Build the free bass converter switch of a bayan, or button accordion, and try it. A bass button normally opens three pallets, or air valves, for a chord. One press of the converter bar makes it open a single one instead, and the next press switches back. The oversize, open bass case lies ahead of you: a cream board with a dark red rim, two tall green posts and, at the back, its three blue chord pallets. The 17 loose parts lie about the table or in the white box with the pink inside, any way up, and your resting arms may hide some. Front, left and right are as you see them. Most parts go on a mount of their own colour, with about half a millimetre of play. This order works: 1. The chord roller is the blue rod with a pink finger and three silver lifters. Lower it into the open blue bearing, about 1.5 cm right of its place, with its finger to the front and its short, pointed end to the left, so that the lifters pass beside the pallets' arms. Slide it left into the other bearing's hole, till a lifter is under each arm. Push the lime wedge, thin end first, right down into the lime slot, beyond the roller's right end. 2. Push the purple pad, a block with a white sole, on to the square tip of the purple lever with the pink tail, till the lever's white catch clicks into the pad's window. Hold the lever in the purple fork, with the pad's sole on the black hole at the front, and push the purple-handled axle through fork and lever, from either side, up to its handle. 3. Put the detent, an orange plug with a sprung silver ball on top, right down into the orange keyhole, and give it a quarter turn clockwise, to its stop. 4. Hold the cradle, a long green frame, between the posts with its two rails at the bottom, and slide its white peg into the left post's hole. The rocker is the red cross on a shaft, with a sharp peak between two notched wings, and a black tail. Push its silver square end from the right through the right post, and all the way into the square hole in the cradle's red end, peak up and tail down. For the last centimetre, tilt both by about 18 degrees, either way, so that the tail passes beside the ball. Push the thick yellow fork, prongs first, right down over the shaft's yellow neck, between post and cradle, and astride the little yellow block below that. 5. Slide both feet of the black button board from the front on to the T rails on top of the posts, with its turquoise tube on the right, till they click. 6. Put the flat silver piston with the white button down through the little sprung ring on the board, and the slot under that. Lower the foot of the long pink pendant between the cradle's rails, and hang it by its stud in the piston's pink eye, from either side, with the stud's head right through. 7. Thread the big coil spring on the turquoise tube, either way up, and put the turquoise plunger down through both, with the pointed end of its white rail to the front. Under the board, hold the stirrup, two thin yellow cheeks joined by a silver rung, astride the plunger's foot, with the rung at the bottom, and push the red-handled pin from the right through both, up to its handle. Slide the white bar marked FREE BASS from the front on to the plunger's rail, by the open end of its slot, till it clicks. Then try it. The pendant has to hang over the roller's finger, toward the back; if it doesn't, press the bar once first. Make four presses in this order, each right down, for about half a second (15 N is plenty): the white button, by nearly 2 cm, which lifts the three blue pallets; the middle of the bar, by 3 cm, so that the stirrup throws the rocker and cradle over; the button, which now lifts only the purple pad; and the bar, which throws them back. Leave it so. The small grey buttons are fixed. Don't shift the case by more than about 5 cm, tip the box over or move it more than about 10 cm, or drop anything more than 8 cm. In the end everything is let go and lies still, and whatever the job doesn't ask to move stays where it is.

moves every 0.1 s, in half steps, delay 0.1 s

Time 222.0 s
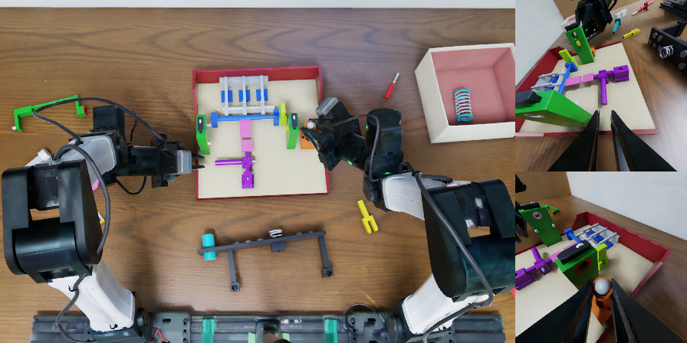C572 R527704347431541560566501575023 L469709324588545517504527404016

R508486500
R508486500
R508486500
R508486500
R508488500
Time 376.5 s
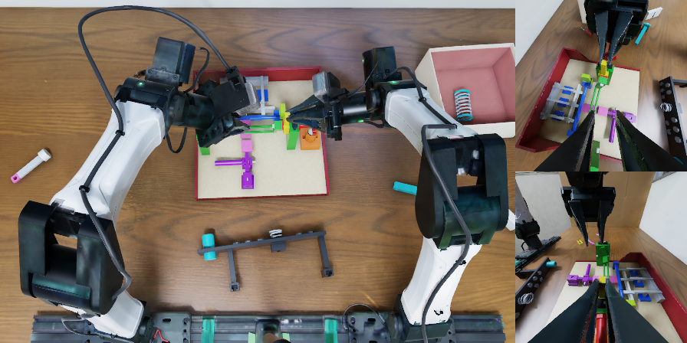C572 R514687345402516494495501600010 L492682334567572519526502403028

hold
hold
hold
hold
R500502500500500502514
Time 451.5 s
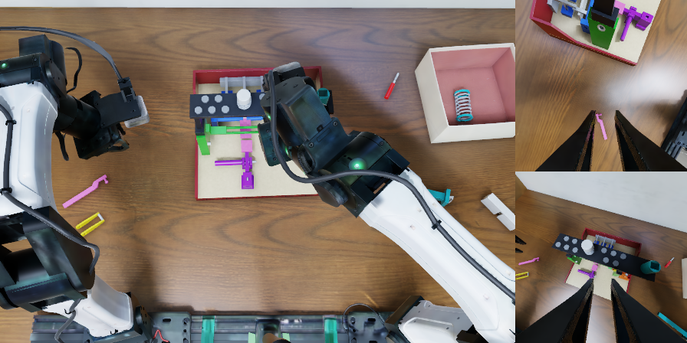C572 R510656328474570566594502535024 L434683324527596509538498407026

L365602442461470573500
L369592434466472572500
L372586431468472571500
L401582439474480552500
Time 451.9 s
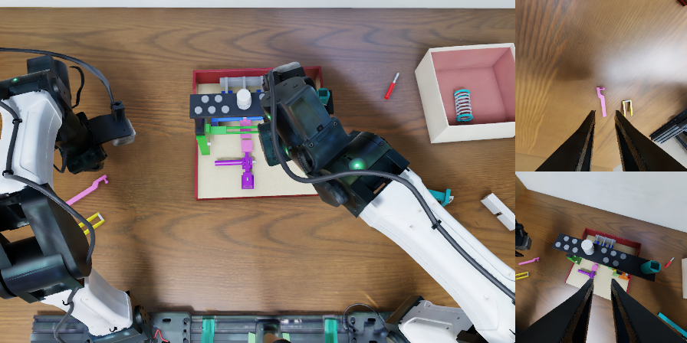C572 R510656328474570566594502535024 L418697319496600496550498413026

L428580447482486537500
L458554460487492524500
L475528466488494516500
L483510476493494513500
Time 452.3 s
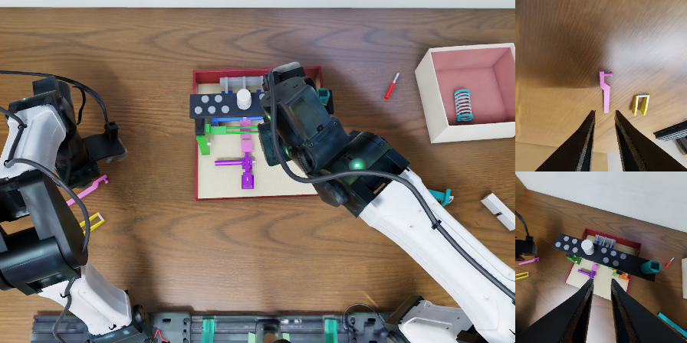C572 R510656328474570566594502535024 L410708314483598489554500416026

L484508478493494511500
L486508479494494509500
L486508479494494509500
L489506483496496507500
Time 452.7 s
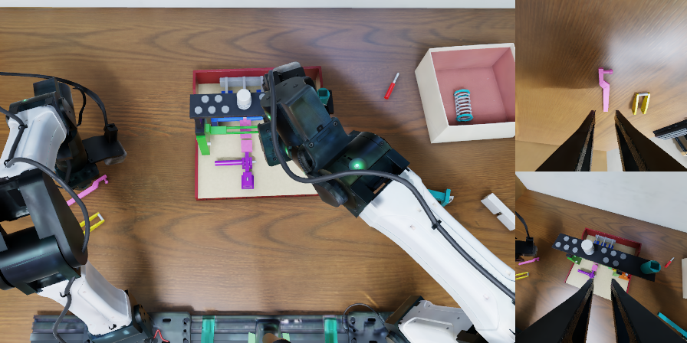C572 R510656328474570566594502535024 L409708313481597487555500417026

L492502490497498505500
L495500495
hold
hold
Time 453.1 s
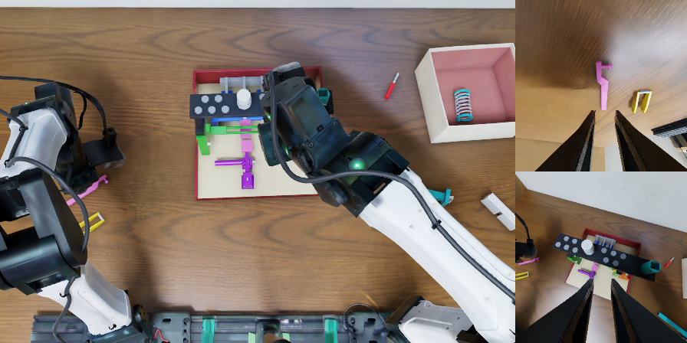C572 R510656328474570566594502535024 L408709312478596485556500417026

hold
hold
L498516498
L497530495
L497534493
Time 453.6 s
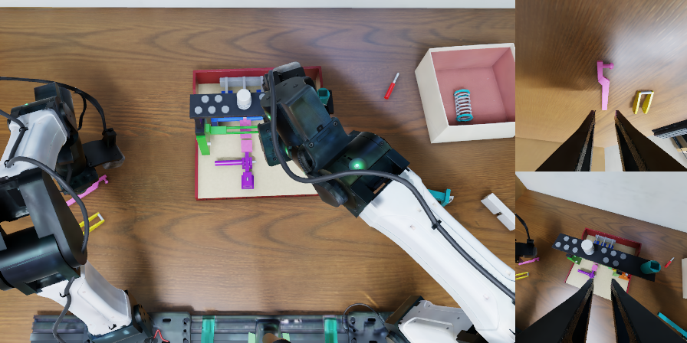C572 R510656328474570566594502535024 L407710312478596486557501418026

L498534491
L497530493
L497526493
L499520496
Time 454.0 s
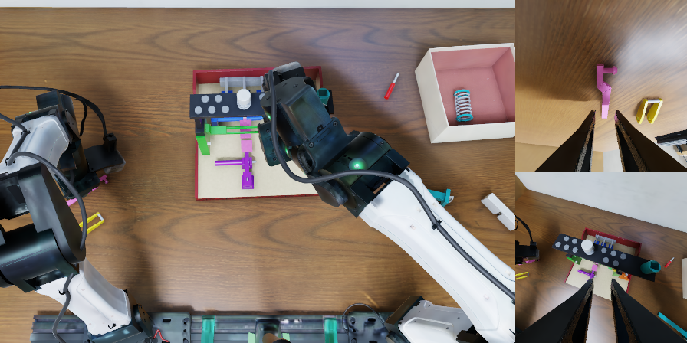C572 R510656328474570566594502535024 L407715311478597486558501418026

L499520496
L499522496
L499524496
L499520496
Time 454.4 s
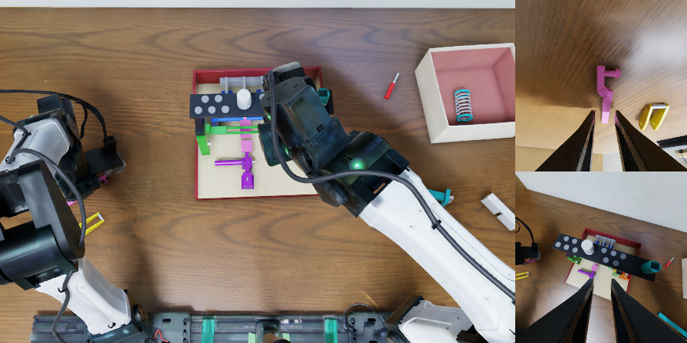C572 R510656328474570566594502535024 L406717311478597486558502419026

L499514496
L500508498
L500506498
L502506498
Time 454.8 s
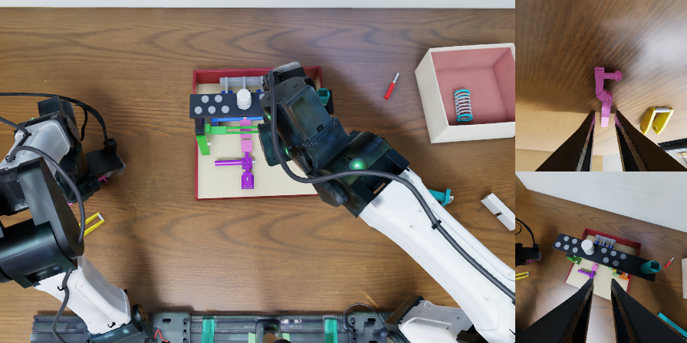C572 R510656328474570566594502535024 L406718310478597486558501419026

L502506500
L502506498
L502506500
L502506500
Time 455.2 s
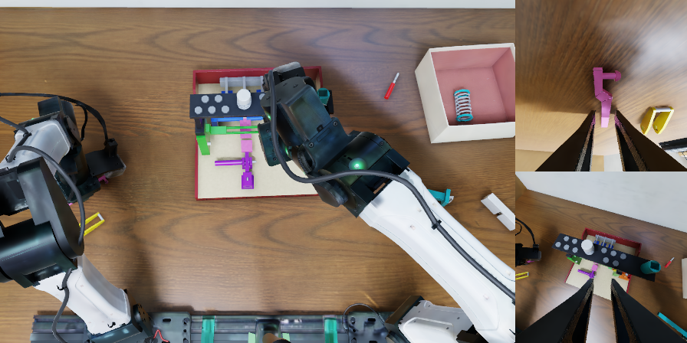C572 R510656328474570566594502535024 L406718310478597486557501418026

L502506500
L502506498
L502506500
L502506500
L502506500
L502506498
L502504500
L502506498
L502506500
L502506498
L502504500
L502506498
L502506500
L502506498
L502506500500500500473
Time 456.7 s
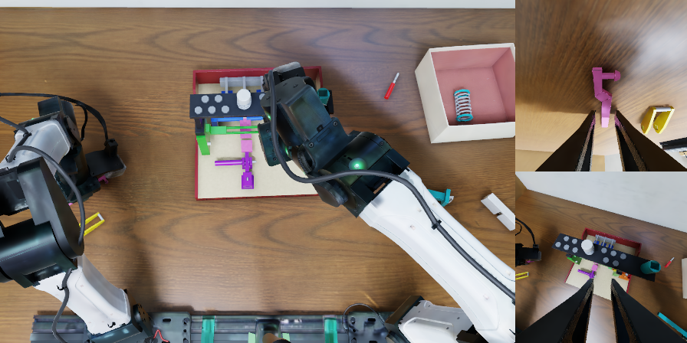C572 R510656328474570566594502535024 L406718310478597486556501417026

L502506498500500500473
L503504497500500498491
L505504497500498498491
L505504497500498498491
L503504497
L503504497
L503504497
L503504497
L503504497
L503504497
L503504497
L503504497
L503504497
L503504497
L503504497
L503504497
L503504497
L503482497
L503458497
L510426492
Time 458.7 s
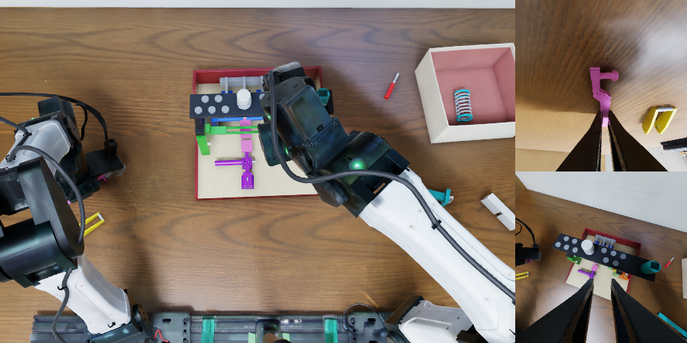C572 R510656328474570566594502535024 L406718310478596485556500417009

L515396497506500501491
L521366497518500504491
L527354488523500507491
L542356466523500507491
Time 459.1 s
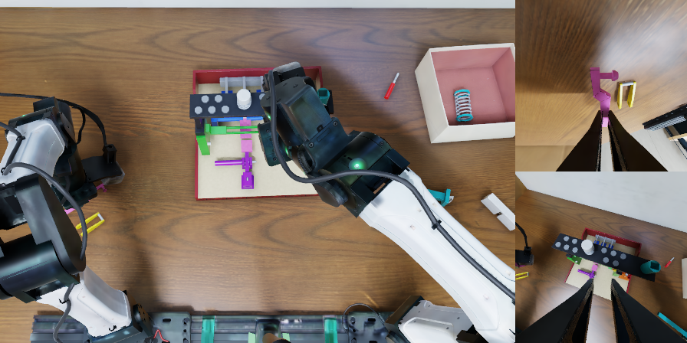C572 R510656328474570566594502535024 L409707302480595478556492418009

L552364452521498507491
L562378459536496520491
L572392471554494534491
L572416500571490538491
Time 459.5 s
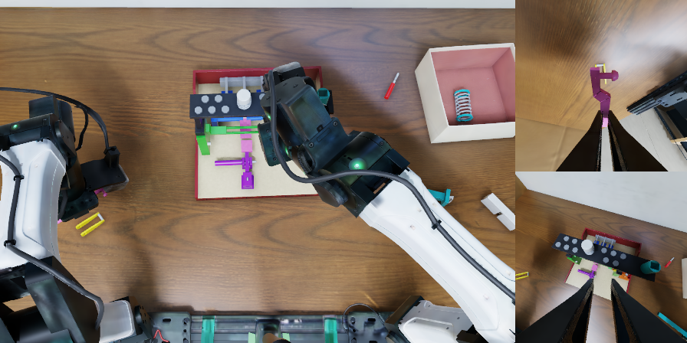C572 R510656328474570566594502535024 L418688294474596490553505416009

L561434522582482537491
L556446541589474524491
L558448546591472514491
L562444542597470499491
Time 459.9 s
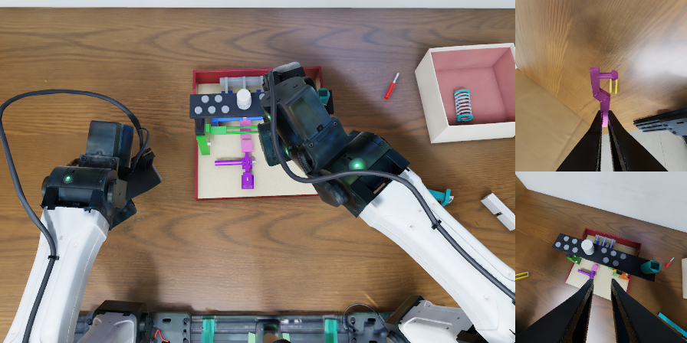C572 R510656328474570566594502535024 L432682298460587529549546426009

L563440539597470487491
L565436529594470472491
L569434521592474463491
L571436512587476450491
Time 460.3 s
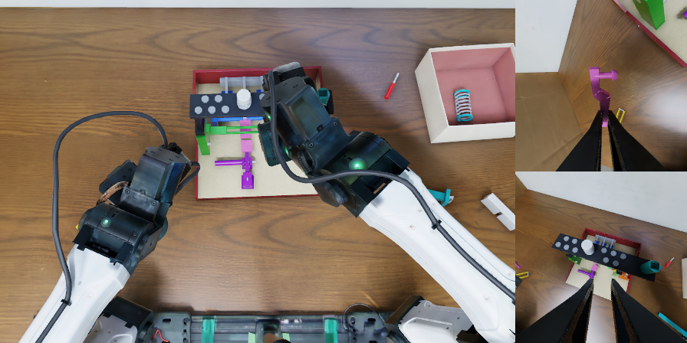C572 R510656328474570566594502535024 L447678307464568564557570458009

L571438505582478442491
L572442500574480432491
L573446496567482427491
L573454494561484419491
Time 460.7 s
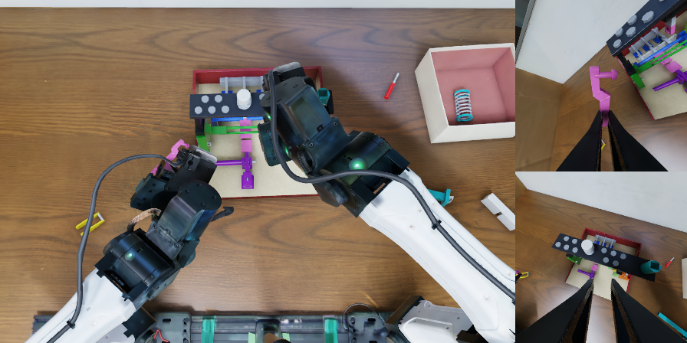C572 R510656328474570566594502535024 L464673310479545587578561488009

L574460492556488414491
L574482500545490418491
L576500509533492423491
L559530528519494449491
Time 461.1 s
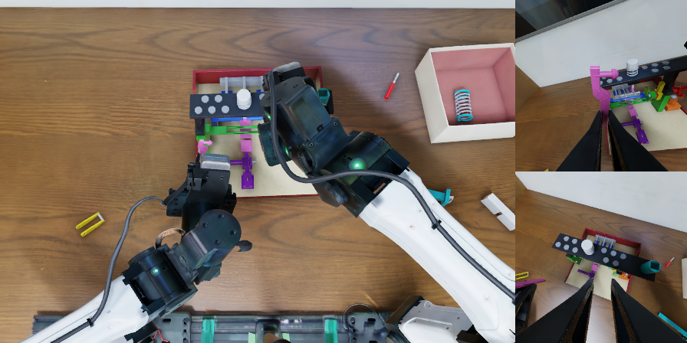C572 R510656328474570566594502535024 L482668312494523597598520502009

L542544540512494466491
L525552546504494482491
L517554551500496490491
L512550548501500494491
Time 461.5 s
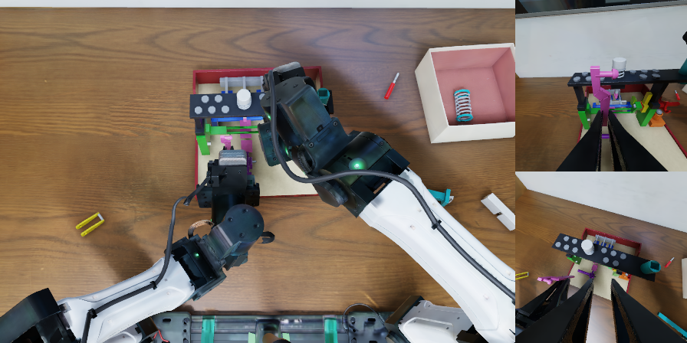C572 R510656328474570566594502535024 L491678320494517598600504505009

L509546543
L505540534
L504534530
L503528525
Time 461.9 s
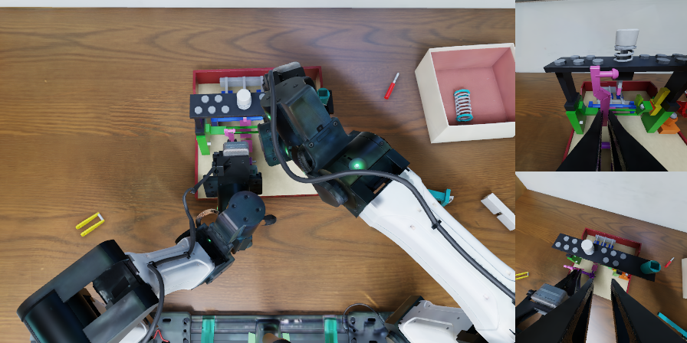C572 R510656328474570566594502535024 L492688327493517598600502507009

L501524525
L501520533
L501514541
L504502546504504499491
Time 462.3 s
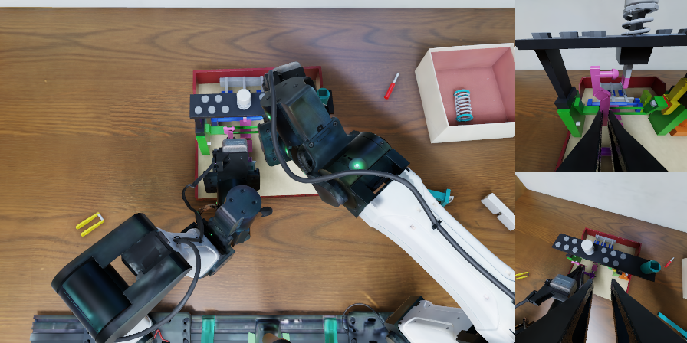C572 R510656328474570566594502535024 L490695331493519598600503507009

L513486552507506495491
L518472547508506493491
L520468539508506493491
L521466527508504492491
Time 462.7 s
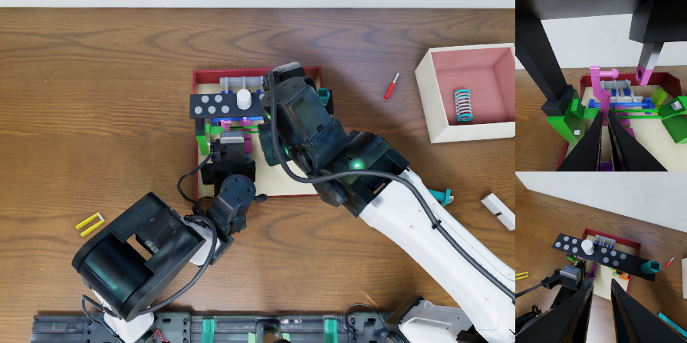C572 R510656328474570566594502535024 L489699336493520598600505507009

L518468520508504493491
L516466518508502493491
L515464518508502492491
L515464518508502492491
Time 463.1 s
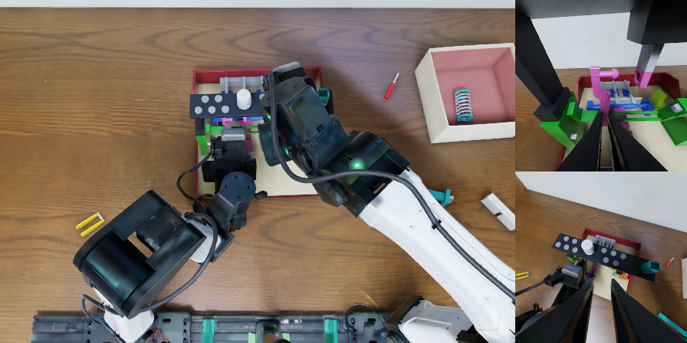C572 R510656328474570566594502535024 L489699337494520598600505506009

L515466518508502492491
L512470513508500493491
L512470513508500493491
L512470513508500493491
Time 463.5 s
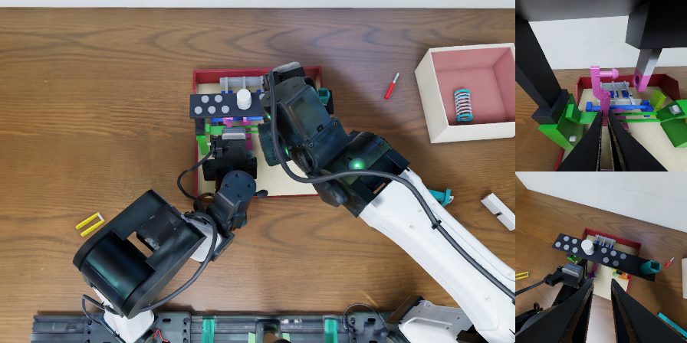C572 R510656328474570566594502535024 L489699338494519598600505505009

L512470513508500493491
L512470513508500493491
L512470513508500493491
L512470513508500493491
L512470513508500493491
L512470513508500493491
L510470512508500493491
L512466513508500492491
L513464515510500492491
L513460515510500490491
L515458518510502490491
L515456518513502488491
L516452518513502488491
L516450520513502487491
L518448520513502487491
L518446522516502485491
L520442523516502485491
L520442523516502485491
L520442523516502485491
L520442523516502485491
L520442523516502485491
L520442523516502485491
L520442523516502485491
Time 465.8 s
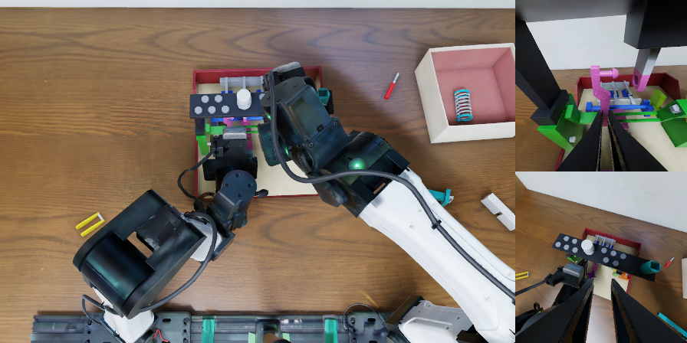C572 R510656328474570566594502535024 L490699338494520598600506505009

L520442523516502485491
L520442523516502485491
L520442523516502485491
L520442523516502485491
L520442523516502485491
L520444523516502483491
L520442523516502483491
L520444523516502483491
L520444523516502483491
L520444523516502483491
L520444523516502483491
L520444523516502483491
L520444523516502483491
L500500500500500500491
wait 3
L503496495
L507494487
L507486485503502497491
L508480483503502495491
L511472480506502493491
L511464478508500492491
L503474486506498493491
L495484493505496495491
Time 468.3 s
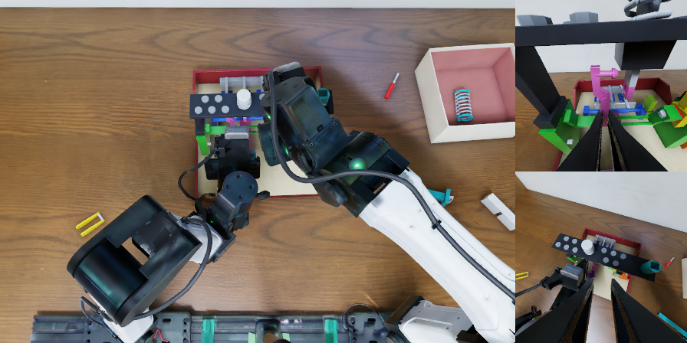C572 R510656328474570566594502535024 L491695337496517598600504504009

L494490501503496495491
L494492507503496497491
L497494505
L495496511
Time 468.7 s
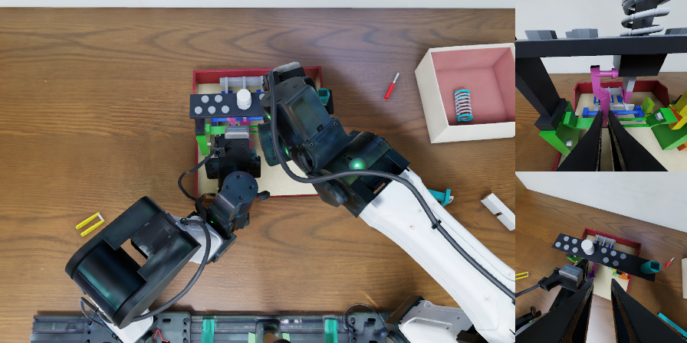C572 R510656328474570566594502535024 L492694338496516599600503504009

L495500513
L497502512
L499504506
L500506500
